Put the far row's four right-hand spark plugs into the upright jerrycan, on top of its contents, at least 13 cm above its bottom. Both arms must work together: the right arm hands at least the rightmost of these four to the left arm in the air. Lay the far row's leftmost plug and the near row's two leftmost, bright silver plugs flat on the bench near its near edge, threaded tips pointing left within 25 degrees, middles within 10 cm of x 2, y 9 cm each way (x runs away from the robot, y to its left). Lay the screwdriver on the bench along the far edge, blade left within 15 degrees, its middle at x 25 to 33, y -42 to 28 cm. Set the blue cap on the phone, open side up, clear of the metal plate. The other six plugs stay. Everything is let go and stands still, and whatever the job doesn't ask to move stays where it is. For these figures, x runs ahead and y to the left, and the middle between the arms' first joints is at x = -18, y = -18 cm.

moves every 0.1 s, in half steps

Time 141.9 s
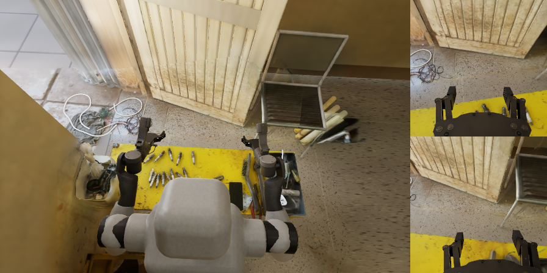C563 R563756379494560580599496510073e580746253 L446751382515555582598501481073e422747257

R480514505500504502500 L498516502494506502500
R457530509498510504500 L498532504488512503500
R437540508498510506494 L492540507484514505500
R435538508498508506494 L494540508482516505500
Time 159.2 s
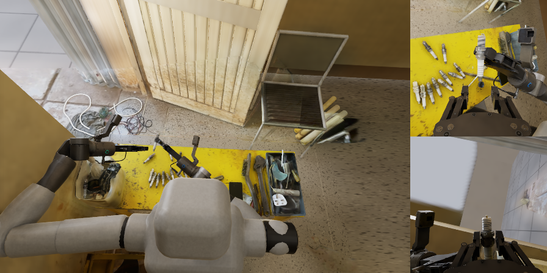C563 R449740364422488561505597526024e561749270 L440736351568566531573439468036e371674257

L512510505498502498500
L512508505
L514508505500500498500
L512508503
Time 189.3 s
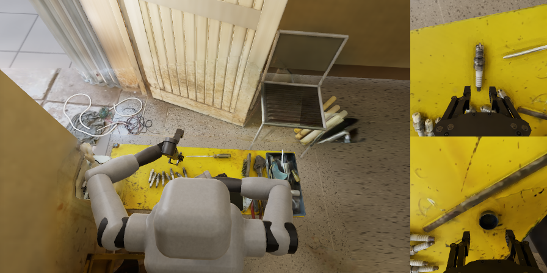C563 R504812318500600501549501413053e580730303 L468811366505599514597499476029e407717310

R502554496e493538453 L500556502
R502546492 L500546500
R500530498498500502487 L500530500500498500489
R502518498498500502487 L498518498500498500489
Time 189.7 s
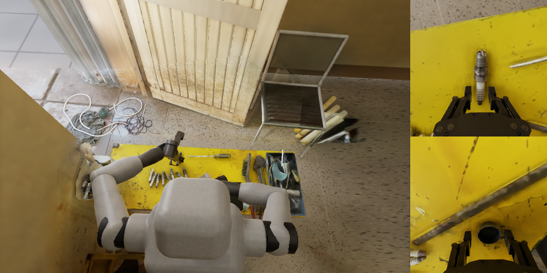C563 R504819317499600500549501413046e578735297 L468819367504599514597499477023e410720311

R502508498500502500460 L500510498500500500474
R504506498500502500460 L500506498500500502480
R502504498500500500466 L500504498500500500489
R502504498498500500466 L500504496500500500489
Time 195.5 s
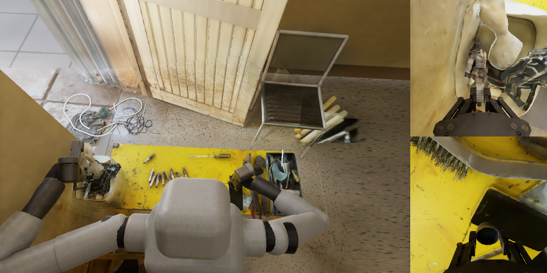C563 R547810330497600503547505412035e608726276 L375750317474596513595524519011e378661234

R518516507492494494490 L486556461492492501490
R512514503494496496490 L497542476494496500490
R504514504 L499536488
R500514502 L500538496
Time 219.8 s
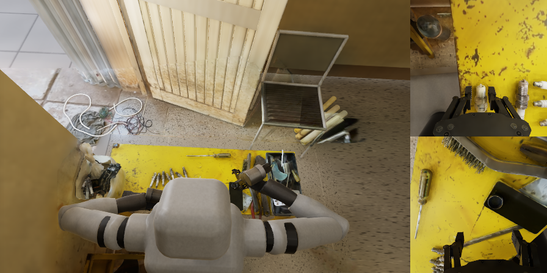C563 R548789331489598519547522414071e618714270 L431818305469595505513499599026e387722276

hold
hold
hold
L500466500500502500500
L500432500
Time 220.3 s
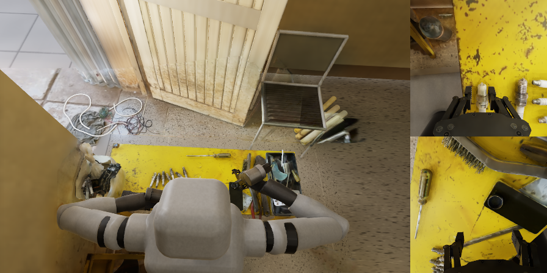C563 R548789331489598519547522414071e618714270 L431814305468595504513500599026e386719277

L505440510500520496500
L507466516500536494500
L505484510500538496500
L505488510498538496500
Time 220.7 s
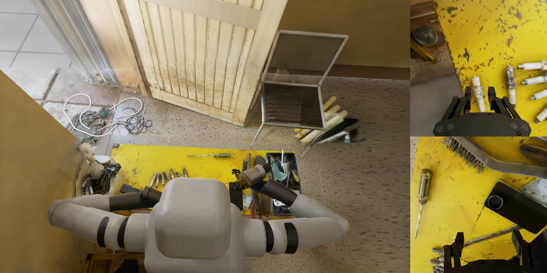C563 R548789331489598519547522414071e618714270 L432808307473596510532499595026e382713278

L505492510498538496500
L503494512498538496500
L503496512498538496500
L503494514498538498500
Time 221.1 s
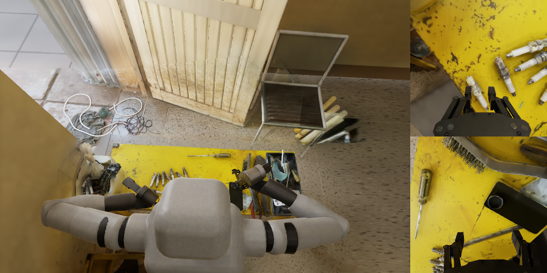C563 R548789331489598519547522414071e618714270 L434806310480597516560499580026e379708277

L503496514496538498500e490472507
L503496516498538498500e490472507
L499496518498538498500
L501496516498540498500
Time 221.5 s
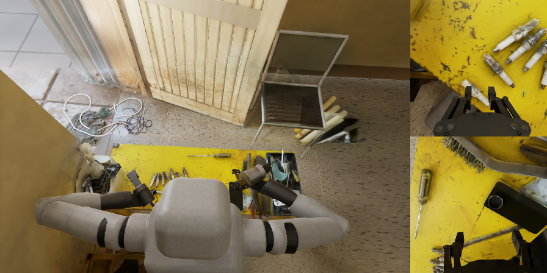C563 R548789331489598519547522414071e618714270 L435806313487597519580499560026e377703278

L499496518498538498500
L497498518496538500500
L495498520498538500500
L497498522498538500500
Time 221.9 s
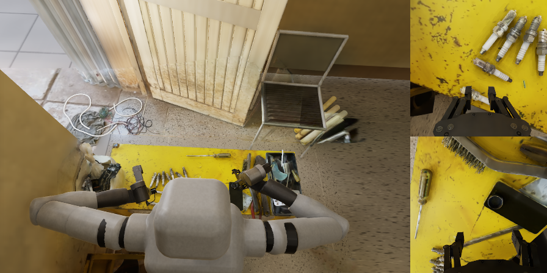C563 R548789331489598519547522414071e618714270 L435805316494598519594499534026e376699278

L495498522498538500500
L494498526498538500500
L490498525498538502500
L490498527500538502500
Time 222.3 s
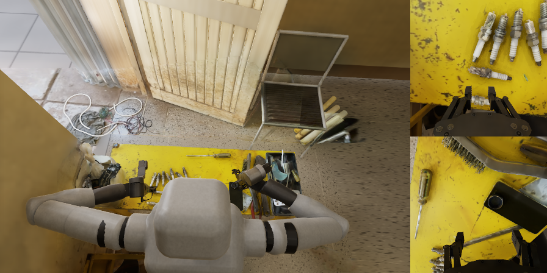C563 R548789331489598519547522414071e618714270 L435805320500598518600499506026e375696278

L488496527500536500500
L488498525500530500500
L489498521500522502500
L493498518500516502500
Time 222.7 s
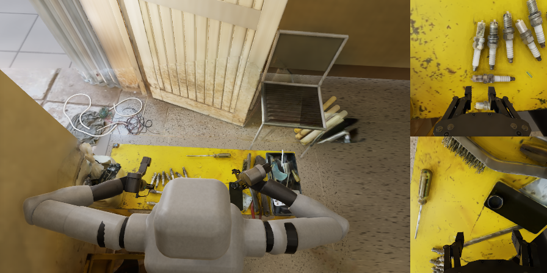C563 R548789331489598519547522414071e618714270 L434804324503598517599499486026e375695278

L493498518502514500500
L493498518502516500500
L489498515500516502500
L491498517500514500500
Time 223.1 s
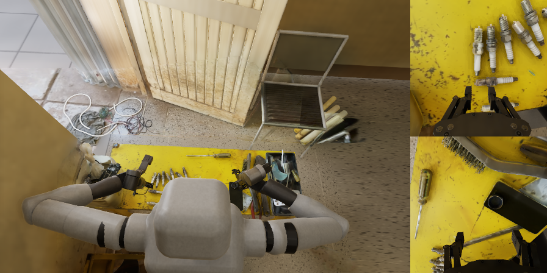C563 R548789331489598519547522414071e618714270 L433804327506598517597499475026e375694278

L493498514502508500500
L496498508
hold
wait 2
L502522506500498500500
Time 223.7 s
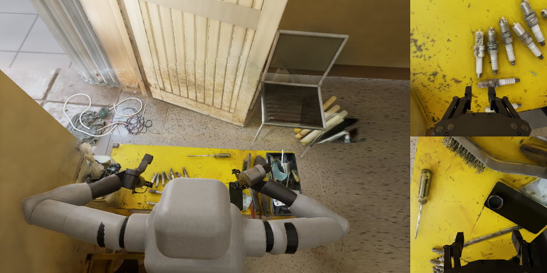C563 R548789331489598519547522414071e618714270 L432804328506598517596499473026e374694278

L503542512500494502500
L502558506
L504560504
L500554502
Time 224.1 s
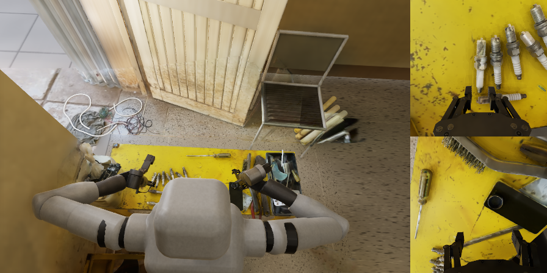C563 R548789331489598519547522414071e618714270 L433814331505598518597500475026e378700283

L500546502
L500530500498500500492
L500518498498500500492
L498510498500500500477
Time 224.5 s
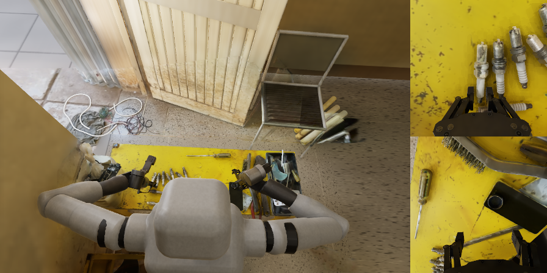C563 R548789331489598519547522414071e618714270 L433819332505598518597500476015e379703285

L498506496500500500481
L500504496498500500489
L500504496498500500489
L498474496498500500489
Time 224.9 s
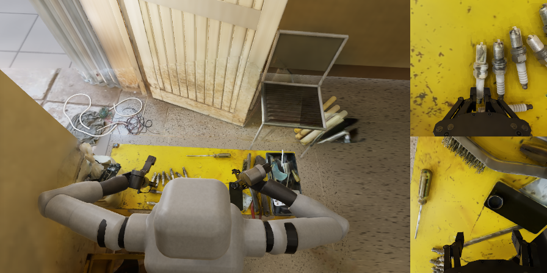C563 R548789331489598519547522414071e618714270 L433819331505598517597499476011e379702284

L498442496
L500412506
L503402508
L501438508
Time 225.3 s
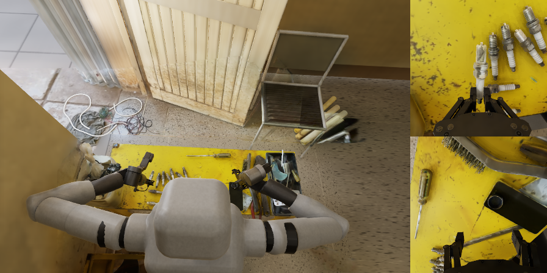C563 R548789331489598519547522414071e618714270 L433804330505599516597499476011e376696281

L501476508
hold
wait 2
L504500494500484498490
L509502487498468496490
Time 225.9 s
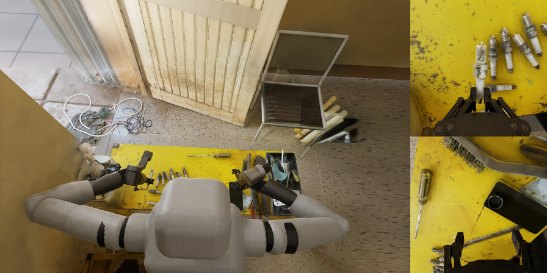C563 R548789331489598519547522414071e618714270 L433803331504598517599498484011e375695280

L513506479496464496490
L515508481496464496490
L515508481496464496490
L513508481498462496490
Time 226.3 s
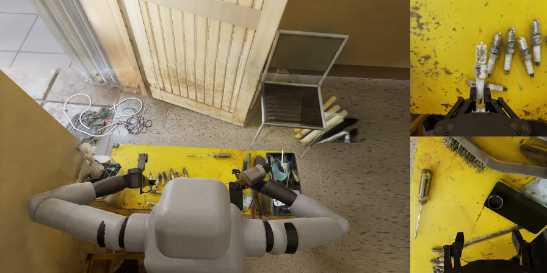C563 R548789331489598519547522414071e618714270 L435804327503599516599495511012e376697280

L513508481500462496490
L513508479498464498490
L515508479498464498490
L517508481500462498490
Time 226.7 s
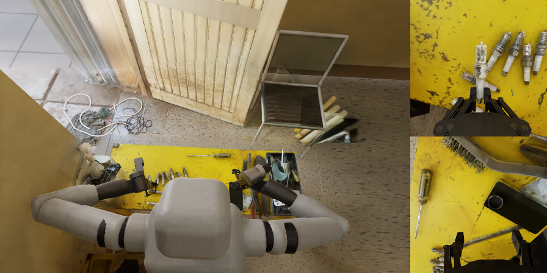C563 R548789331489598519547522414071e618714270 L437805324499599517592494539012e377700280

L515508479500462498490
L515508479498464500490
L515508481498464500490
L517510483500462500490e512534495
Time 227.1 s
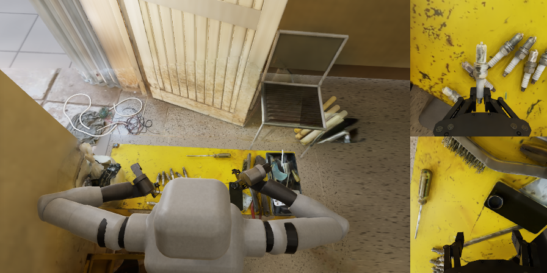C563 R548789331489598519547522414071e618714270 L440806321495599516578494562012e379704281

L515510481500462500490e514536493
L515512477498462500490
L515510479498462502490
L515512483498462502490
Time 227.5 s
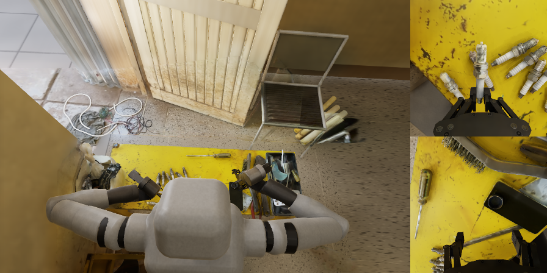C563 R548789331489598519547522414071e618714270 L442808318489599513558495582012e382711281

L515512483498462500490
L513512483498462502490
L513514481498462502490
L515516483498462502490
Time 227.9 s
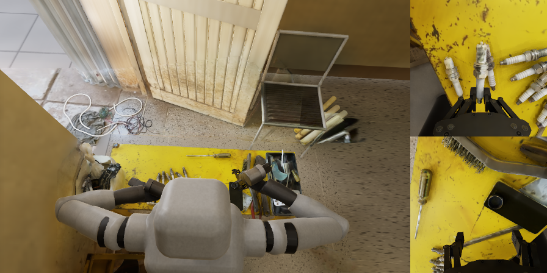C563 R548789331489598519547522414071e618714270 L444810314485598509533496594011e386717282

L511522481496462504490
L513526485496466502490
L509518489496478502490e519528487
L502516496498492500490e511520485
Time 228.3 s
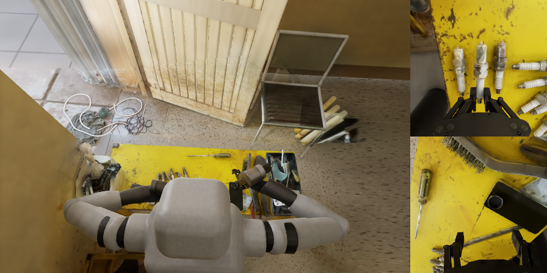C563 R548789331489598519547522414071e618714270 L446814312482598504514499599012e390723281

L502518496
L500520496
L500518498
L500518498
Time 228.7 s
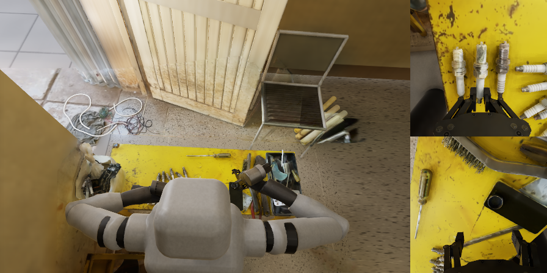C563 R548789331489598519547522414071e618714270 L446817312483598503514499599012e391725280

L500516498
L500512498
L500506498500500500514e505510488
L500500498500500500511e505508488
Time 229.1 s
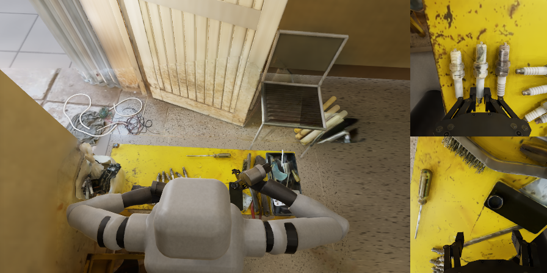C563 R548789331489598519547522414071e618714270 L446819313482598504514499599012e391726279

L502500494500498500509
hold
hold
hold
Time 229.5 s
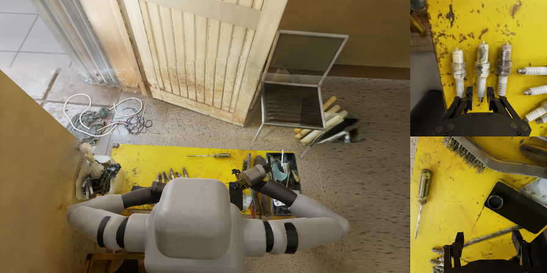C563 R548789331489598519547522414071e618714270 L446819312482598504513499599022e391726278

hold
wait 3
L500460500500502500517
L500422502500502500517
L501406522502514500540
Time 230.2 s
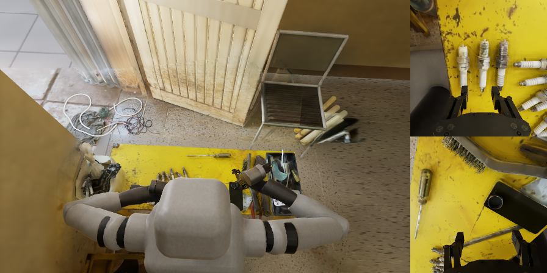C563 R548789331489598519547522414071e618714270 L446810311482598503515500599042e389721281

L502408536502528500536
L497408548502536500525
L497408552504540500507
L496444536504524502500
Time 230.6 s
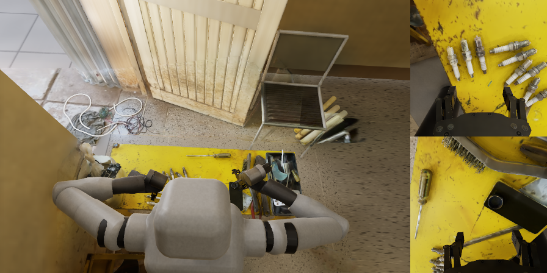C563 R548789331489598519547522414071e618714270 L447793318484598507538499593072e385707293

L497480518504506502500
hold
hold
hold
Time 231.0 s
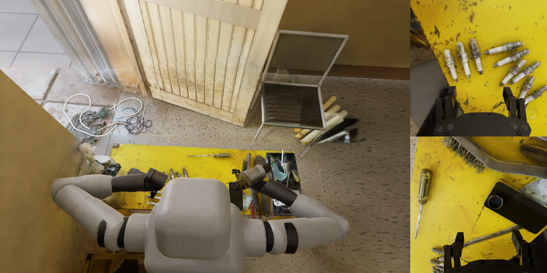C563 R548789331489598519547522414071e618714270 L447792320484598508539499592072e385705295

hold
hold
hold
hold
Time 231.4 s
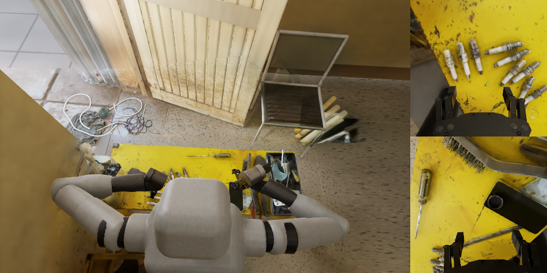C563 R548789331489598519547522414071e618714270 L447791320484598508539499592072e385705295

hold
hold
hold
hold
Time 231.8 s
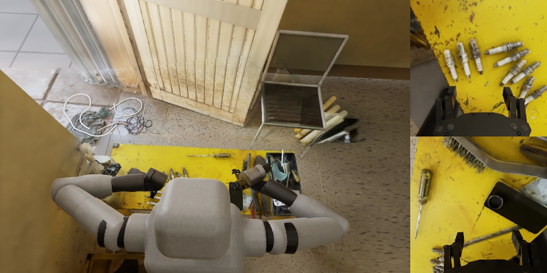C563 R548789331489598519547522414071e618714270 L447792320484598508539499592072e385705295

hold
hold
hold
hold
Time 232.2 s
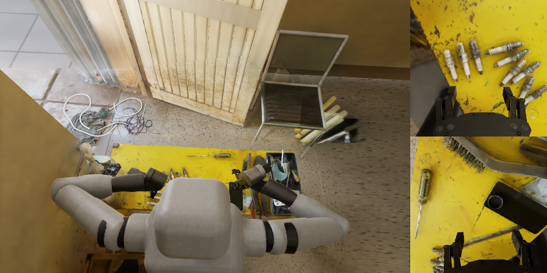C563 R548789331489598519547522414071e618714270 L447792320484598508539499592072e385705295

done
